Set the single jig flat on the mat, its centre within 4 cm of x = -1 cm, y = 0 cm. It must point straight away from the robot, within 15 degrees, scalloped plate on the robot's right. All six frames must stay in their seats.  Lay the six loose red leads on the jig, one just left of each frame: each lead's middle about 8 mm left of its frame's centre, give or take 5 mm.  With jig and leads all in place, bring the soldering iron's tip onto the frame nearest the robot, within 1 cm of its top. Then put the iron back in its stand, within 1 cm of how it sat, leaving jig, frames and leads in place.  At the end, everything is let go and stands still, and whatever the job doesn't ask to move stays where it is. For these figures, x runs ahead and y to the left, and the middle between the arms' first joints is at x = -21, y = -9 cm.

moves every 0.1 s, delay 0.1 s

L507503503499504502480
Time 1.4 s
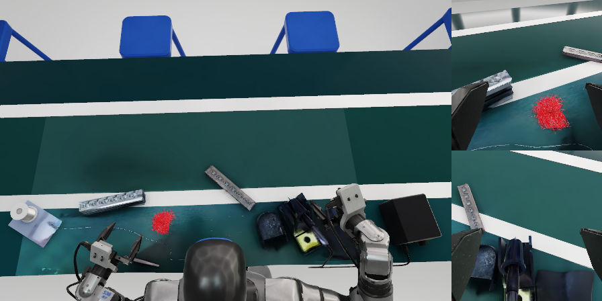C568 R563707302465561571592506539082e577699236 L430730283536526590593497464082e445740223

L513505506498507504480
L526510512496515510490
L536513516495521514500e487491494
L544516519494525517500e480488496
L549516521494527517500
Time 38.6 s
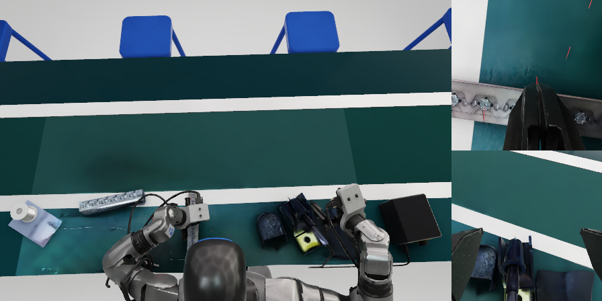C568 R563707302465561571592506539082e577699236 L476763292547588506514499401000e427723261

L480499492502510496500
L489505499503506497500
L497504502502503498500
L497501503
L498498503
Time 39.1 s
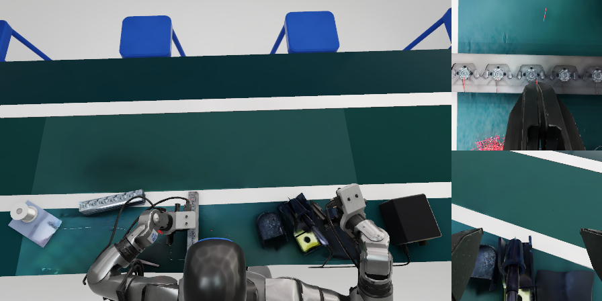C568 R563707302465561571592506539082e577699236 L469765288550586501504499400000e421718253

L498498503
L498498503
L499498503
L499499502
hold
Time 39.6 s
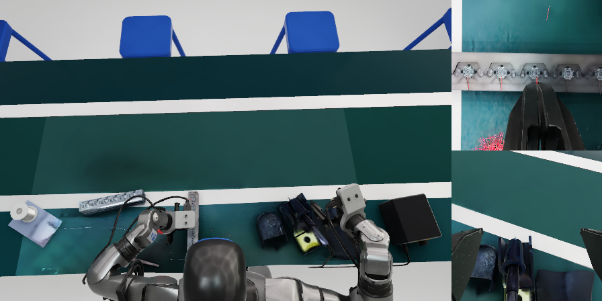C568 R563707302465561571592506539082e577699236 L468764289550586502504500400000e421718253

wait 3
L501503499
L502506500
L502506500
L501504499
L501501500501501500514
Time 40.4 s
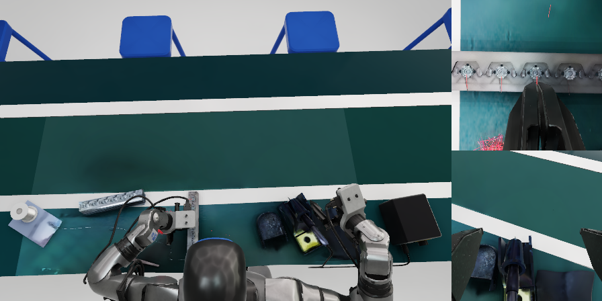C568 R563707302465561571592506539082e577699236 L468765289550586502504499400000e421719253

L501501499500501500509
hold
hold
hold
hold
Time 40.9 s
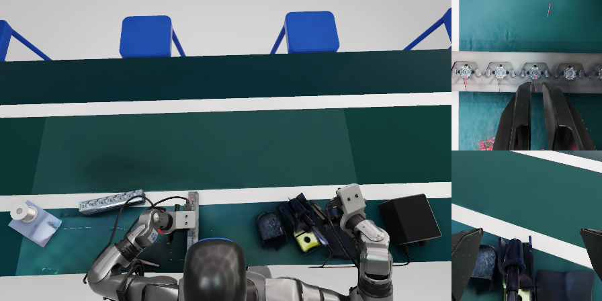C568 R563707302465561571592506539082e577699236 L469766289550587501503500400009e421719253

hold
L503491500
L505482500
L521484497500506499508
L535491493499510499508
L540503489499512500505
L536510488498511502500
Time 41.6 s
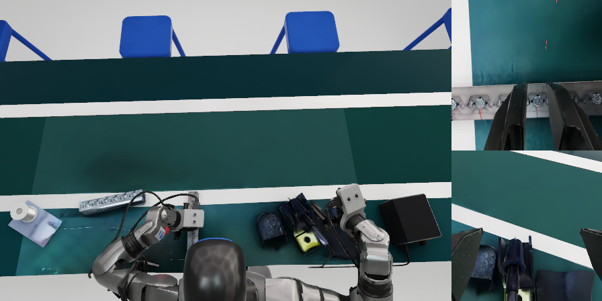C568 R563707302465561571592506539082e577699236 L477760289552586499496502400016e424720258

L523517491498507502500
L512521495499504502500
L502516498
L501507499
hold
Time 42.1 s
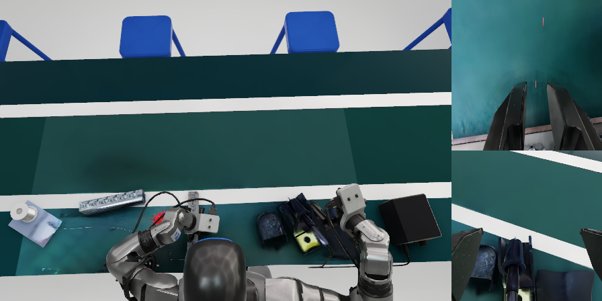C568 R563707302465561571592506539082e577699236 L485766286550586493487500401016e429725264

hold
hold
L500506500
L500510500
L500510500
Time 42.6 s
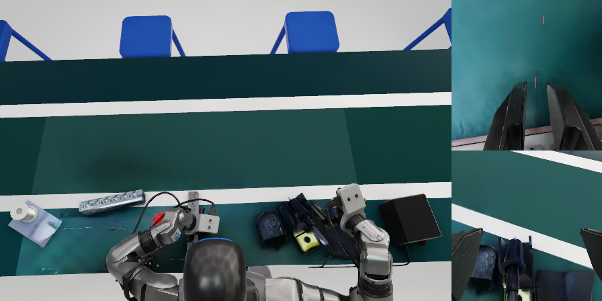C568 R563707302465561571592506539082e577699236 L485768286550587493487500401016e429725263

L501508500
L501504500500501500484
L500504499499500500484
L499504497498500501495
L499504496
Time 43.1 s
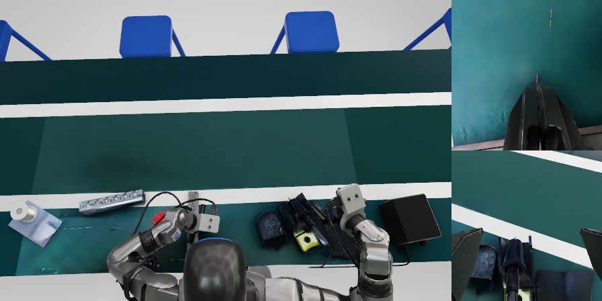C568 R563707302465561571592506539082e577699236 L486769288551586495486503401000e430726263

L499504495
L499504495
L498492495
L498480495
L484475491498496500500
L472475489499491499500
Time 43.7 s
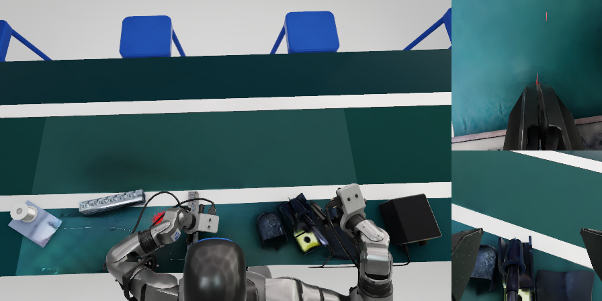C568 R563707302465561571592506539082e577699236 L484766287549587495487501401000e428724262

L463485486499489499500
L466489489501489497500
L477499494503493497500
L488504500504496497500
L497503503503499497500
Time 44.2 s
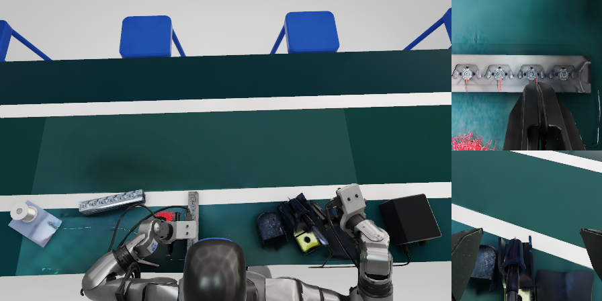C568 R563707302465561571592506539082e577699236 L469763281549587500503498400000e419716249

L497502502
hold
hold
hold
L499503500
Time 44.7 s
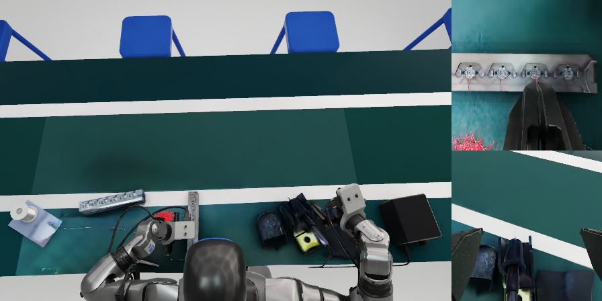C568 R563707302465561571592506539082e577699236 L469764281551586502503500400000e419716247

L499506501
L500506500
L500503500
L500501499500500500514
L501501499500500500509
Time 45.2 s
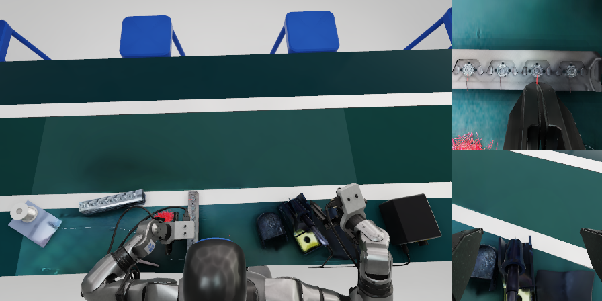C568 R563707302465561571592506539082e577699236 L468766282551586502504500400002e419717247

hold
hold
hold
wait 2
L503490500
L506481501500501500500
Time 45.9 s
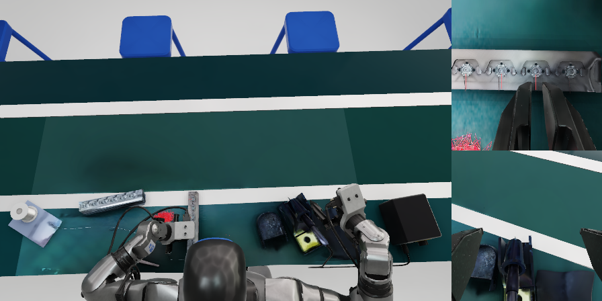C568 R563707302465561571592506539082e577699236 L468766282550586502504500400009e420717248

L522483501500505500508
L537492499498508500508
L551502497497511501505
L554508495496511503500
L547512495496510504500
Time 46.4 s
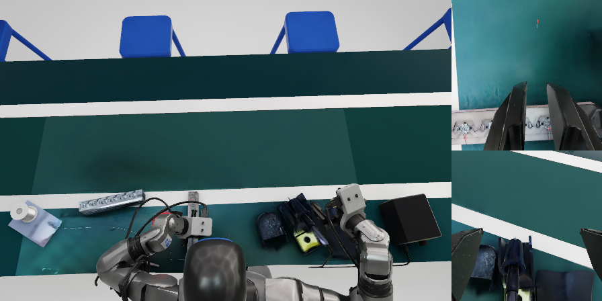C568 R563707302465561571592506539082e577699236 L485759284553585499492504400016e426722260

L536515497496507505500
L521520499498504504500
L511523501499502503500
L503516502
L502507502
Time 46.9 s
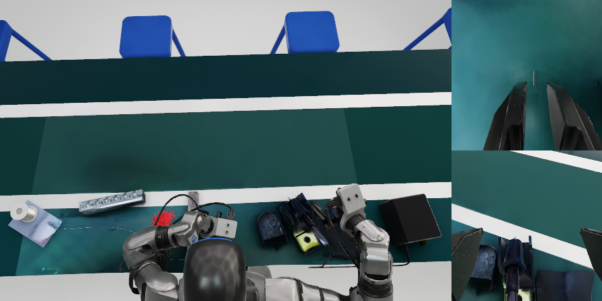C568 R563707302465561571592506539082e577699236 L498765283549586490482499402016e439728271

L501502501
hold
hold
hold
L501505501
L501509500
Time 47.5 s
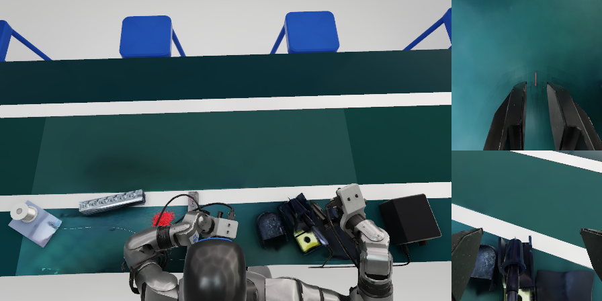C568 R563707302465561571592506539082e577699236 L499767283549587490482500402016e439729271

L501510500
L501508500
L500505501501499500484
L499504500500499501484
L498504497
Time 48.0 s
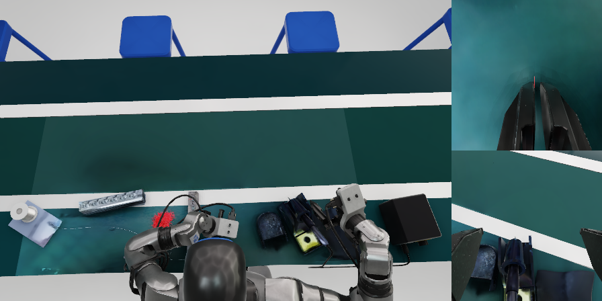C568 R563707302465561571592506539082e577699236 L500769284551586493482503402003e439730270

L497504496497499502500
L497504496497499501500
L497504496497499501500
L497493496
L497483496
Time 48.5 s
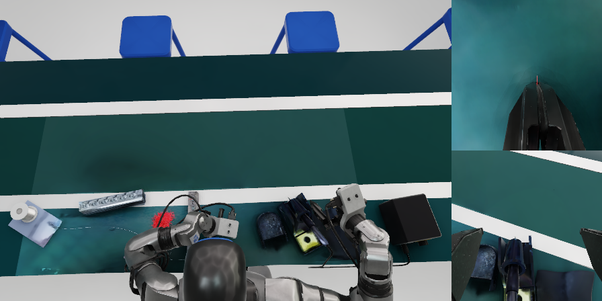C568 R563707302465561571592506539082e577699236 L500769284550586493483503402000e439729269

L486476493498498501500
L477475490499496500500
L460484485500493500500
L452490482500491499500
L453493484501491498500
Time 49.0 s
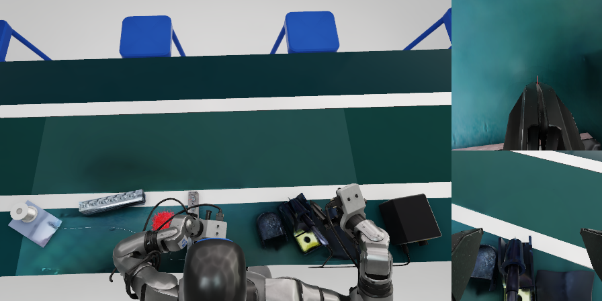C568 R563707302465561571592506539082e577699236 L487763280548588495491499400000e431725265

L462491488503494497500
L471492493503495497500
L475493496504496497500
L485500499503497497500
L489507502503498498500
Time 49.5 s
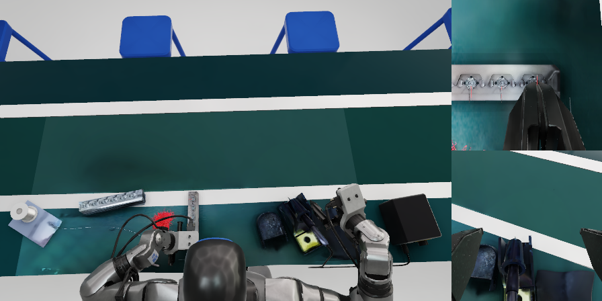C568 R563707302465561571592506539082e577699236 L470762274549587500502498400000e418716245

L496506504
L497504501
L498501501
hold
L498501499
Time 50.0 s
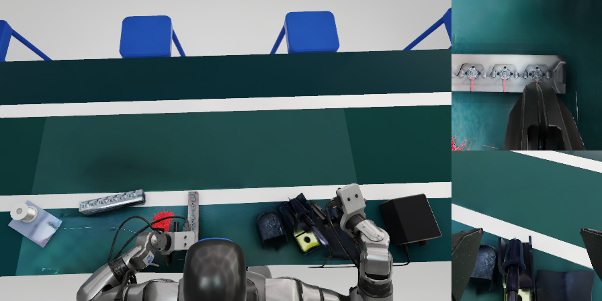C568 R563707302465561571592506539082e577699236 L469764274551586502504501400000e418715241

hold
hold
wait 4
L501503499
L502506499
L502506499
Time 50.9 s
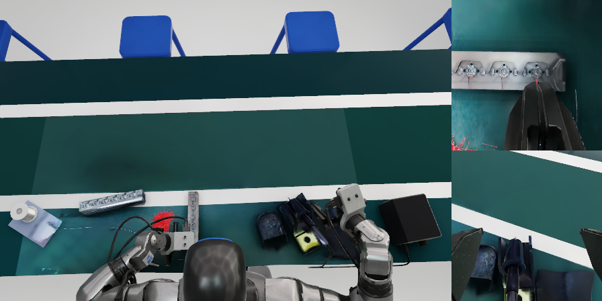C568 R563707302465561571592506539082e577699236 L469765274551586502504500400000e418715241

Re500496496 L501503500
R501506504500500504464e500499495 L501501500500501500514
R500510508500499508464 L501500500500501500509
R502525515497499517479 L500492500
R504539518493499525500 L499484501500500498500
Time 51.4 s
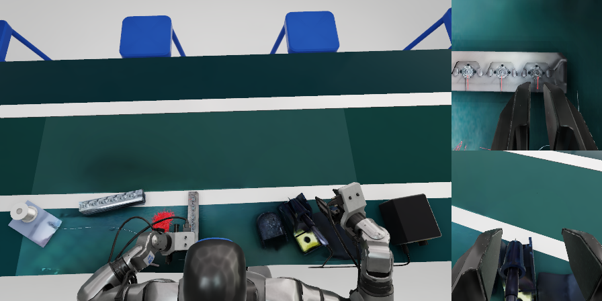C568 R563710303462559571591512539049e577699236 L469765274550587502504500400010e418715241

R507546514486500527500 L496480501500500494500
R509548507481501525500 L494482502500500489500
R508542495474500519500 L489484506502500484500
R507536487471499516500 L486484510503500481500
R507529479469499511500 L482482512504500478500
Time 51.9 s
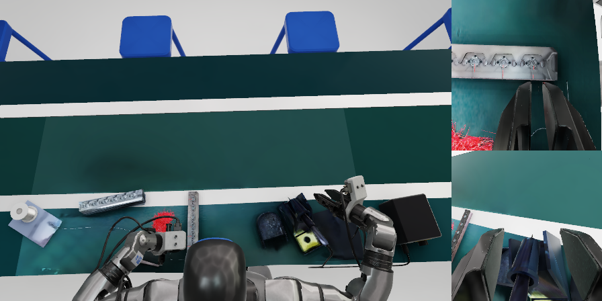C568 R565727307440556557579553532047e577699243 L465760274561580501505498400009e417711236

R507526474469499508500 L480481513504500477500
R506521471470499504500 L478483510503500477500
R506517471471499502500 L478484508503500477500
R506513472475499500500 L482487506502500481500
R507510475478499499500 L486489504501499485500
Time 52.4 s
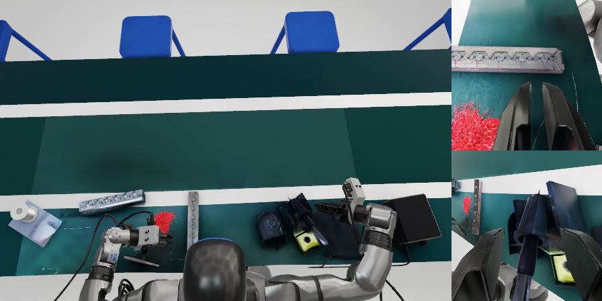C568 R566734299431566529571569511047e576693252 L456754278583556503504500400009e419716232

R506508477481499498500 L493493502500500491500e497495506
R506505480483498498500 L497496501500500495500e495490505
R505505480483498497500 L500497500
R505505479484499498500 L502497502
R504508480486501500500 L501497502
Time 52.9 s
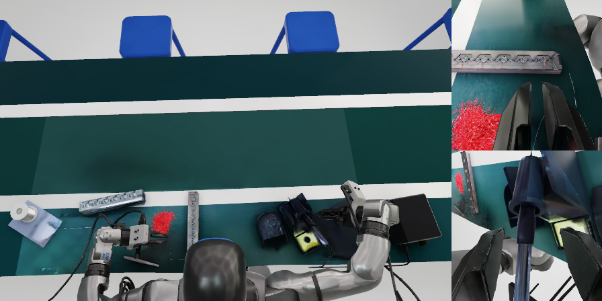C568 R567735292433573510573568498047e575689257 L453753278588548502503499400009e418716234

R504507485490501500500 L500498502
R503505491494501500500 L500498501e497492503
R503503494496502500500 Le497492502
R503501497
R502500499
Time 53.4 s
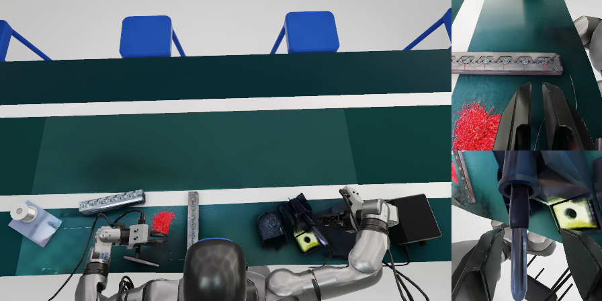C568 R568736288433574502574567491047e574687258 L454752278588547503503500400009e418714235

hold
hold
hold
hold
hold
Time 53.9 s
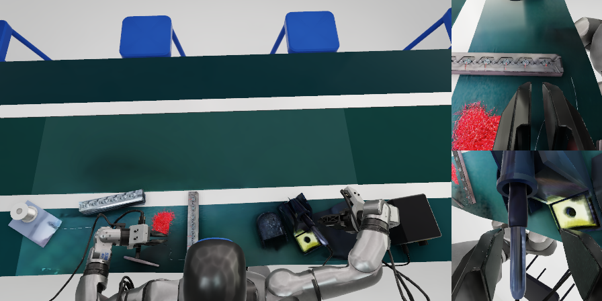C568 R568736287433574502574567490047e574687258 L454752278589546503504500400009e418714235

hold
R495503500
R489506500
R481509500
R476511501501499501500
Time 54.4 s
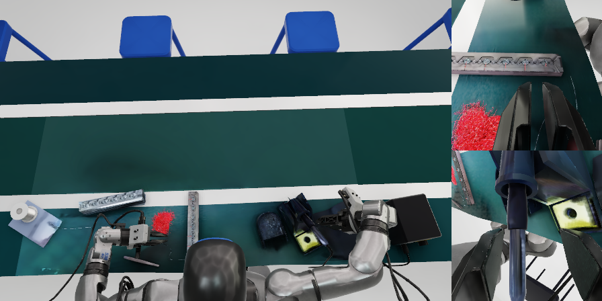C568 R567738287433575502574566490047e574686258 L454752278588546503504499400009e418714235

R477510501
R479508501
R484508502
R486508502
R491505502501499501462
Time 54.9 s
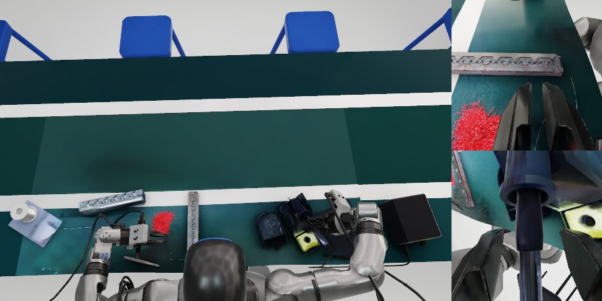C568 R559743287433575503574567490047e574686256 L454752278588547503504499400009e418714235

R493502501501499502462
R496501501501499501477
R498501500500499500491
R498501500500499500491
R498501500500499500491
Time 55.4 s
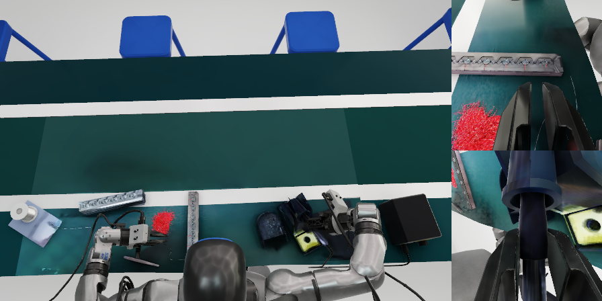C568 R558743287433574503573567490019e574686256 L454752278588547503504499400009e418714235

R500498495
R503494490
R506491486
R507489484
R510486480
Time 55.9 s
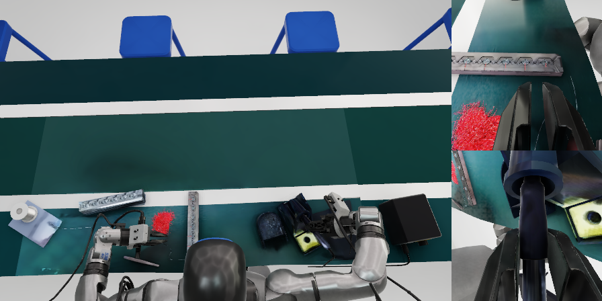C568 R559741284432573503573568491020e574684253 L454752278588547503504499400009e418714235

R512483474
R515480469
R515480466
R514482469
R512484472
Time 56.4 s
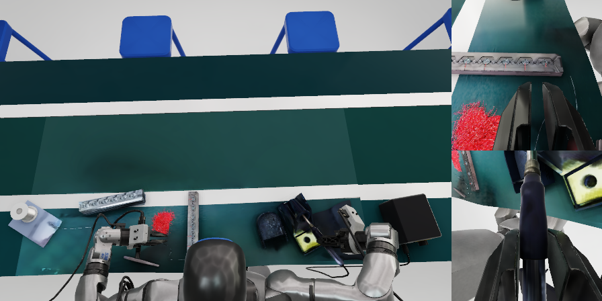C568 R564733273432573504573568491020e573676245 L454752278588547503504499400009e418714235

R508491482
R505497490
R499500493499495501490
R497499492499490500490
R490500491499481501490
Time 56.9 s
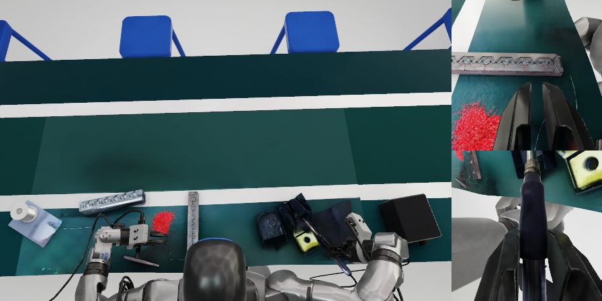C568 R565730268431572502572569495019e571673243 L454752278588547503504499400009e418714235

R485500491500474501490
R467508502500473501490
R452515512500474501490
R442519519500477501490
R440518521501479500490
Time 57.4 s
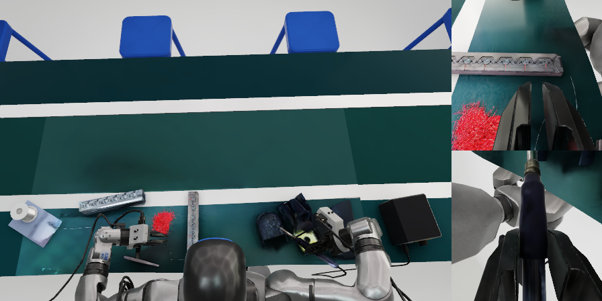C568 R552734269433571476567571523019e572678248 L454752278588547503504499400009e418714235

R439516517501478500490
R438514514501476500490
R440510506500473500490
R442508502500472500490e464523555
R447506498501473500490e457512549
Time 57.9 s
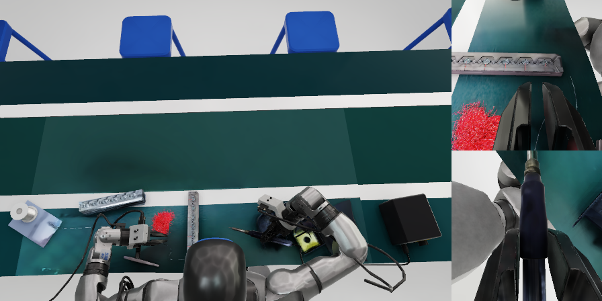C568 R522742277446570454549571550019e568696270 L454752278588547503504499400009e418714235

R450508494500474500490
R456510493499478500490
R462511497501481499490
R477517501502489498490
R486522502501495499490e480501507
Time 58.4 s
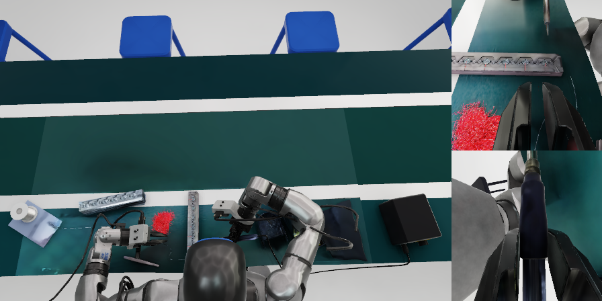C568 R500746275465569437526572564019e549702287 L454752278588547503504499400009e418714235

R494515503e491497503
R498507502
hold
R499498500
R499498501
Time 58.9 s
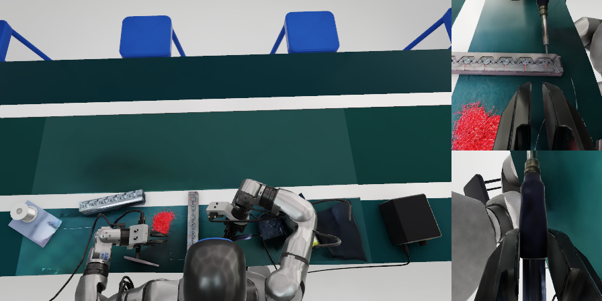C568 R498752275466569437526572565019e544703288 L454752278588547503504499400009e418714235

R499497501
R499498500
hold
hold
hold
